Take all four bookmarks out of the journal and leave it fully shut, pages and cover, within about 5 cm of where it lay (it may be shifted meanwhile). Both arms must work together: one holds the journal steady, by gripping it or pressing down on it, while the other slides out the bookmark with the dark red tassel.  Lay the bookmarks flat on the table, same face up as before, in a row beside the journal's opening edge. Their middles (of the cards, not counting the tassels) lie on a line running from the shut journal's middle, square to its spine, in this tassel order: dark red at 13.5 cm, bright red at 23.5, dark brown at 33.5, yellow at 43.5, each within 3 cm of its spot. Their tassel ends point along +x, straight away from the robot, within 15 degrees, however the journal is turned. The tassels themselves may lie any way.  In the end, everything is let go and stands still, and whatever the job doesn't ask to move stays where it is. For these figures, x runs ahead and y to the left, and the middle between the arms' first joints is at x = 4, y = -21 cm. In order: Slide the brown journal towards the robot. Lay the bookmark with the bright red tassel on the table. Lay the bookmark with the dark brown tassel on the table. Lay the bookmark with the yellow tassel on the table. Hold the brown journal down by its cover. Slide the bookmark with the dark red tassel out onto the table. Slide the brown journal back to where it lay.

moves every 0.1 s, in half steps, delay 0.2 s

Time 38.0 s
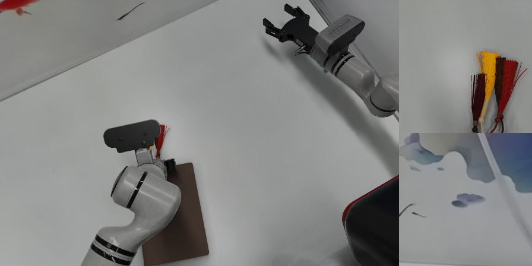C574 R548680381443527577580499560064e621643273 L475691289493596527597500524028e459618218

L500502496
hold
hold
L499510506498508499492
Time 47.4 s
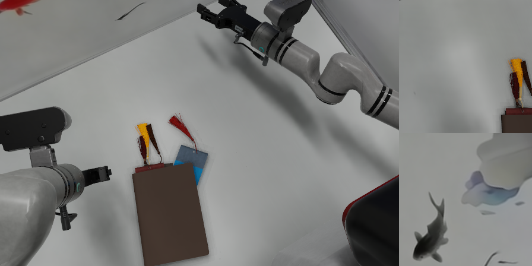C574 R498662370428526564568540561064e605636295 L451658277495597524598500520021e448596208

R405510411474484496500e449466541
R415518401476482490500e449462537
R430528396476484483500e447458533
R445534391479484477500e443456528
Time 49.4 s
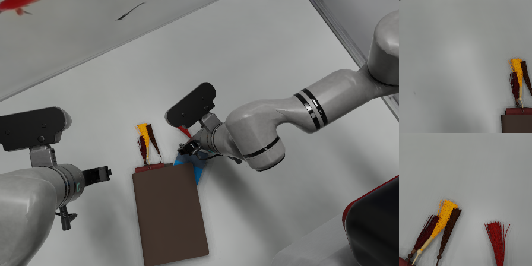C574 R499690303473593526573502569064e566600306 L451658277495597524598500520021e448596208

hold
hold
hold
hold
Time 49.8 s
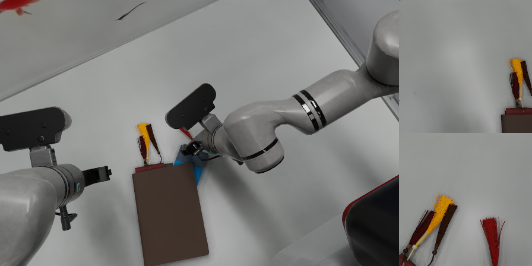C574 R499689304474593527573500568064e565599306 L451658277495597524598500520021e448596208

R484512518502498501460
R468524532503496502460
R477518521502498501469
R480516513499498502488
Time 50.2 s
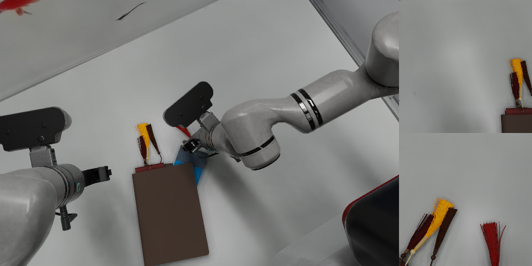C574 R497691308473592528572499569033e565600305 L451658277495597524598500520021e448596208

R475516518
R477516519501498503500e488498485
R480514509e487496487
R486514508
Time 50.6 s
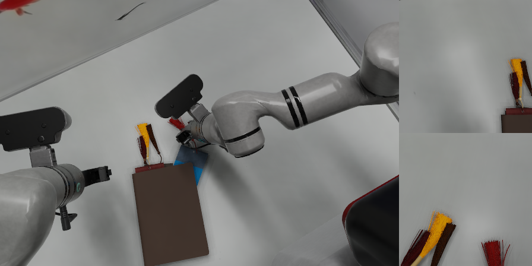C574 R493695311472592528571500570022e563601302 L451658277495597524598500520021e448596208

R490514505
R494514501
R494512501
R494512501
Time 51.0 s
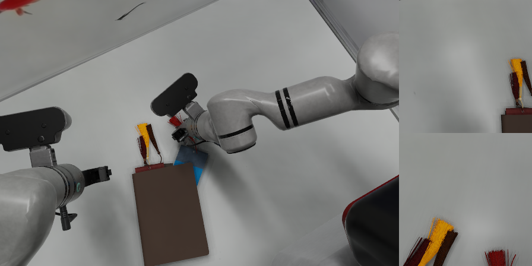C574 R490697313472592529571500571022e562602300 L451658277495597524598500520021e448596208

R494512501
R494510499
R497506498e493492496
R498502496e494490499
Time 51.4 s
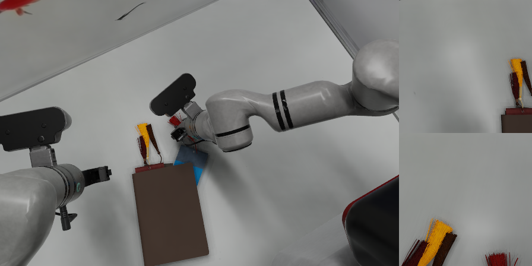C574 R490699314472592529571500571022e561603298 L451658277495597524598500520021e448596208

R497498501
hold
hold
hold
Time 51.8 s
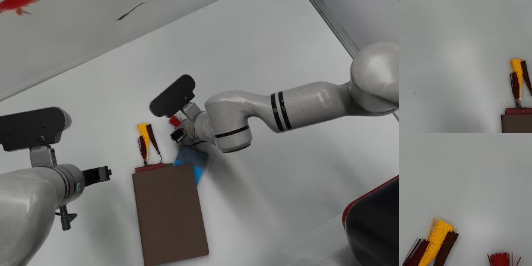C574 R489700314471592528571500571022e560602298 L451658277495597524598500520021e448596208

R497502501502500501500
R497504501
R498506499
R500506500
R501506498
R501506498
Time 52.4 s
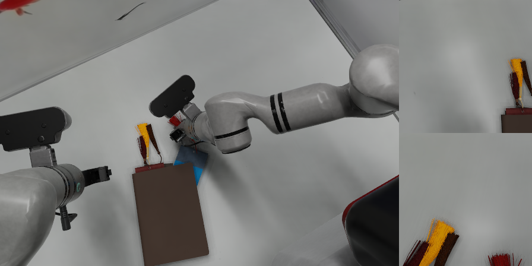C574 R489701314471591529571500571022e560603297 L451658277495597524598500520021e448596208

R500506500
R500506500
R501508498
R502508497
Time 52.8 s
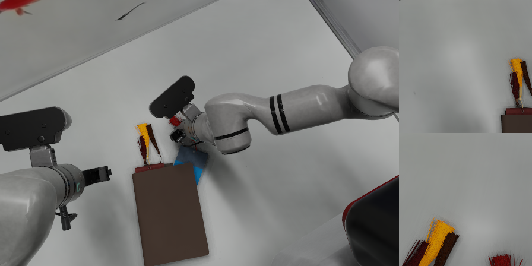C574 R489701314471591529571500571022e560603297 L451658277495597524598500520021e448596208

R501508498
R500506500
R501506498
R500500500
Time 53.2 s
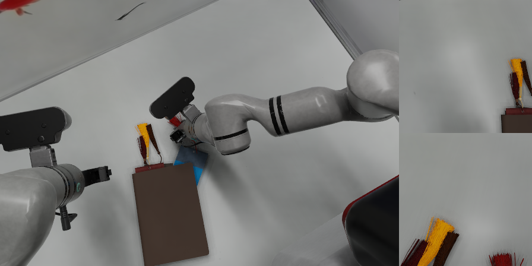C574 R489702314471591529570500571022e560604296 L451658277495597524598500520021e448596208

hold
hold
hold
R500502500500500500491
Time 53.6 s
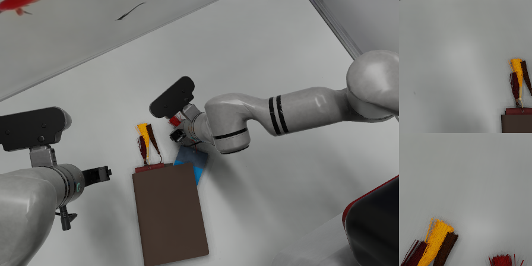C574 R489702315471591529570500571020e560604296 L451658277495597524598500520021e448596208

R500502500500500500491
R501504498500500500481
R498504499500500500486
R500504500500500500491
R501502498500500500491
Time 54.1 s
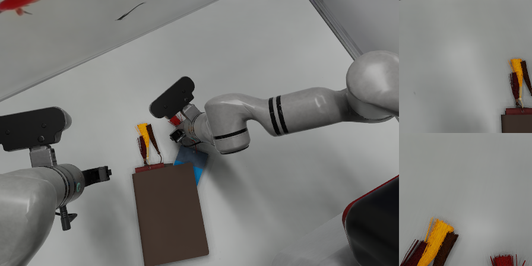C574 R489702315471591529571500571009e560604296 L451658277495597524598500520021e448596208

R502502497500500500492
hold
R503502502
hold
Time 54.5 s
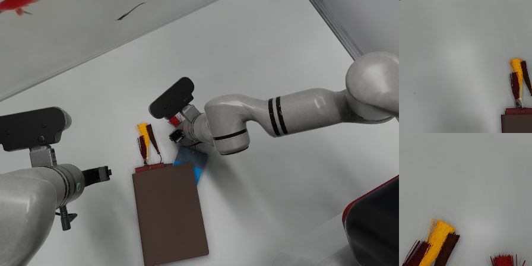C574 R488702314471591529570500571009e560604296 L451658277495597524598500520021e448596208

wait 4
R502498501505500503492
R502496501509500505492
R530494512505510503492
R559492522502524501492
R544492525503518499492
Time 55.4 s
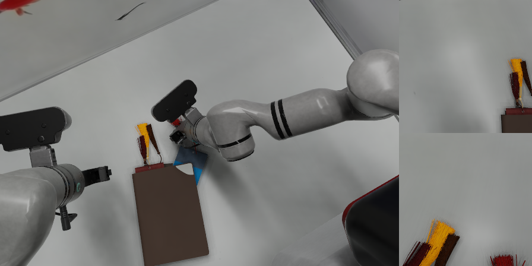C574 R491702314469590532573500568009e561603298 L451658277495597524598500520021e448596208

R541492525503516499492
R556492523500524500492
R558492528501524498492
R558490528503524499492
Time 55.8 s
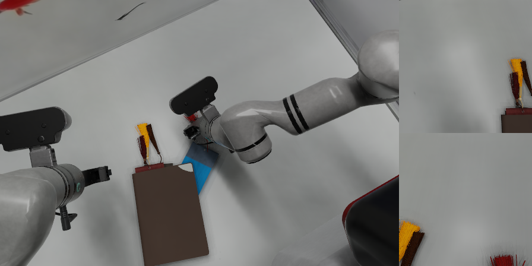C574 R502701318475590537583500555009e565602304 L451658277495597524598500520021e448596208

R565492524502526501492e533508527
R559492522503522499492e534512525
R559492522500524500492
R563492520500528500492
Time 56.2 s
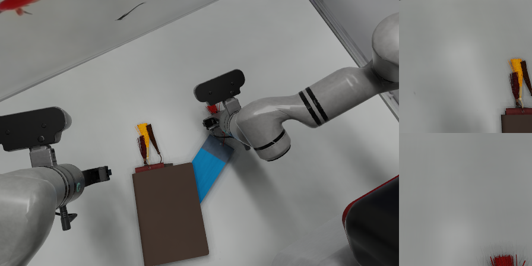C574 R514699323483589542592499540009e570602309 L451658277495597524598500520021e448596208

R559492522502524501492
R557492519502524501492
R567490520500528500492
R559492518501524498492
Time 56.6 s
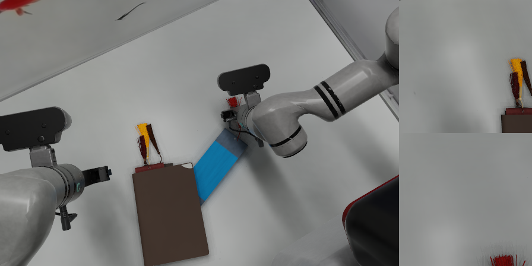C574 R526698325490589544597500523009e576603313 L451658277495597524598500520021e448596208

R558476517496524500492e544500525
R563460513487526502492e558488536
R544436513476516501492
R513420506467504503492
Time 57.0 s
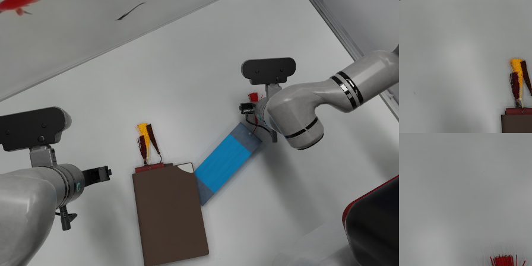C574 R539694328498591540600500505009e583601318 L451658277495597524598500520021e448596208

R494416499471492505492
R492424490475482503492
R490436482478474501492
R488446481483472501492
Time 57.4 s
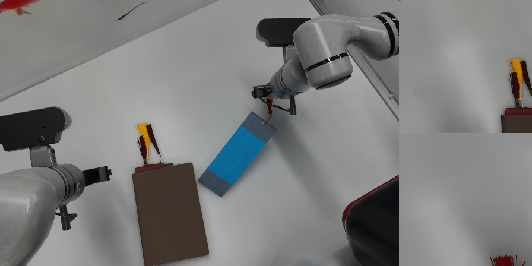C574 R540678325496598518599502512009e592592325 L451658277495597524598500520021e448596208

R488454478486470501492
R487458480486470501492
R488466481487474502492
R490472482488478500492
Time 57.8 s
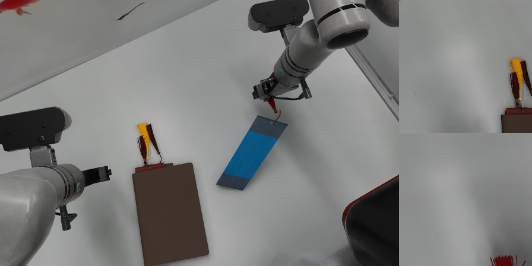C574 R537668320493600503593506537009e594586326 L451658277495597524598500520021e448596208

R492474483488478500492
R489474484490478501492
R489490491493482500492
R487504499493484500492
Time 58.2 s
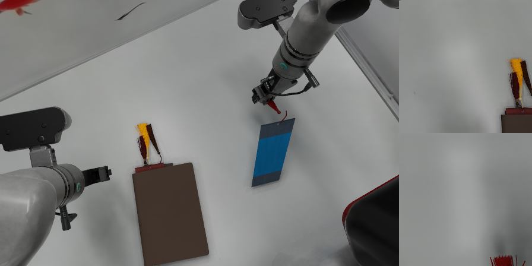C574 R535664317493600494586509551009e593584326 L451658277495597524598500520021e448596208

R486520508496492500492
R487528518
R482522533503500502492
R476514546505500503492
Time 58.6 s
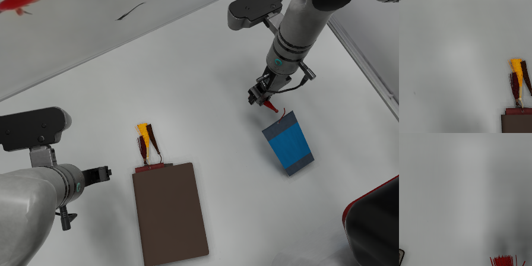C574 R533667318494599491583510555009e591585325 L451658277495597524598500520021e448596208

R483506532
R484506526504502500492
R484508530
R483506532503500502492
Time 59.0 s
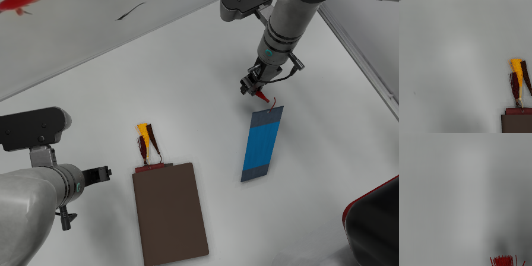C574 R530669325492599493583510555009e588587324 L451658277495597524598500520021e448596208

R490504517
R492502514504500500492
R490502517
R490502517
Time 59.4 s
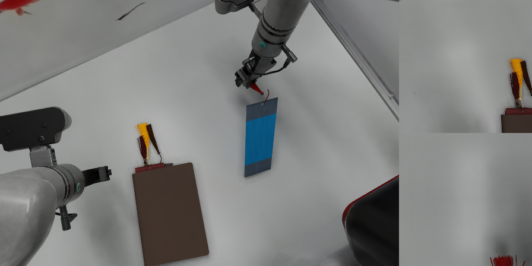C574 R527670330492600495583510555009e585587323 L451658277495597524598500520021e448596208

R492502514
R493502512503500502492
R493502512
R494502513
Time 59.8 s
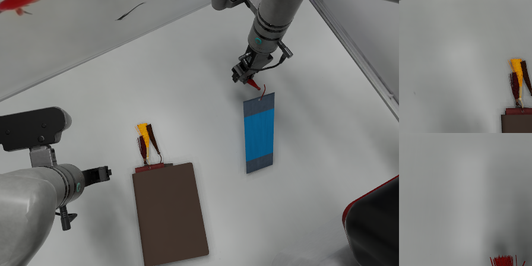C574 R526670332491600496583510556009e584587322 L451658277495597524598500520021e448596208

R496502514
R496500507
hold
hold
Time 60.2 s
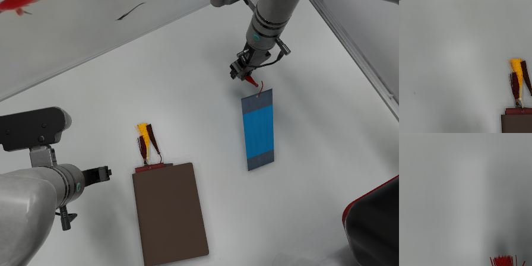C574 R525671334491600497583510555009e583587322 L451658277495597524598500520021e448596208

hold
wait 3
R491502504499496506492 L508510502
R484502507496490510492 L515518507
R484502511495488511492 L519522512498500499500
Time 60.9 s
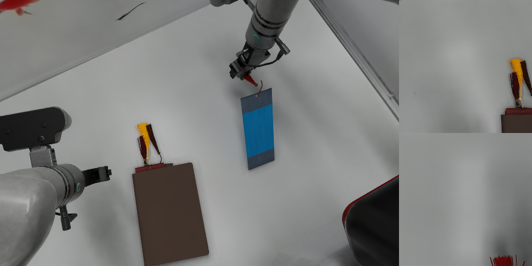C574 R524671335489599497581511557009e583587322 L451658277495597524598500520021e448596209

R490500505496494507492 L513514510
R491504511500500504492 L513514510
R488506519502500504492 L514518511
R487506525505502503492 L520520513
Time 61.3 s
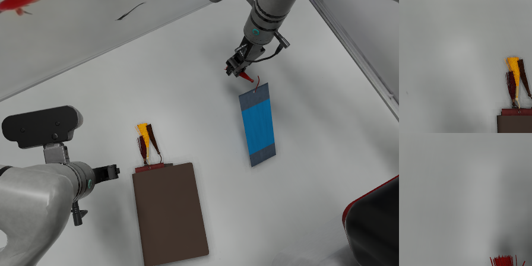C574 R521671338484599495577516561009e583588322 L454663278495597523598500520021e449599211

R491502515 L514514511
R492508514505500503492 L511510509
R490514520507500504492 L509510508
R494520522507500504492 L512512507498500499500
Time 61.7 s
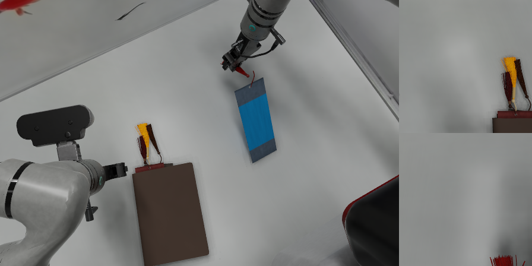C574 R519672341482598498578516561009e582589321 L457665280495597523598500520021e449601212

R494520522505502503492 L514512508
R494520522505502503492 L511512509
R493514515 L507510507
R494516513505500503492 L507510507
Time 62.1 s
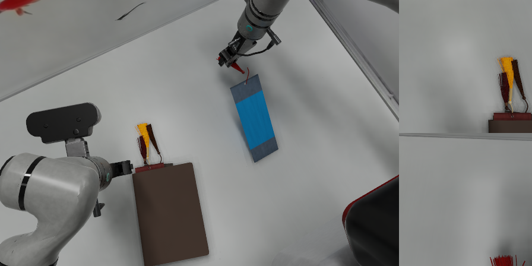C574 R517676346479598503578515561009e582591321 L459668281496597522598500520021e450602214

R493520515507500504492 L509512508
R495524516507500504492 L512512507
R496524518507502504492 L512512507
R494524517507502504492 L511512509
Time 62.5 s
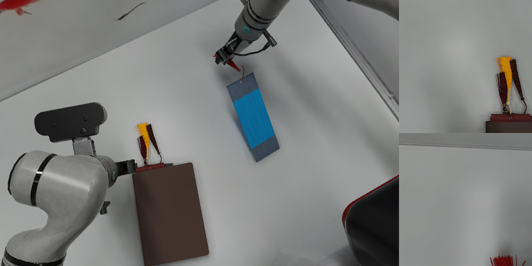C574 R516679349476597507577514562009e582593320 L460670282496597522598500521021e451604215

R497518512 L509510508
R498520511503502502492 L509508508
R497524512507502504492 L510510506
R497528512507502504492 L512512507498500499500
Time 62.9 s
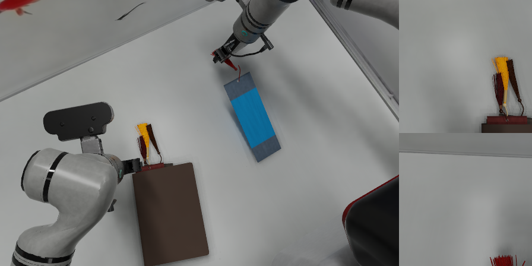C574 R514683352474596511578514562009e583595320 L462672283495597522598500520021e452605217

R497528512505502503492 L511514509
R498528515506504501492 L511514509
R499520509 L510510506
R499520506505502503492 L507506507
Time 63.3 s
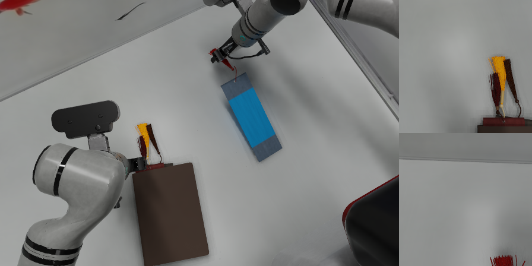C574 R513688355472594517578513561009e583598319 L464675284496598521598500520021e452606218

R499526509507504504492 L506506506
R504532509507504504492 L506506506
R502530508507504504492 L506508506
R502530508505504503492 L506508506
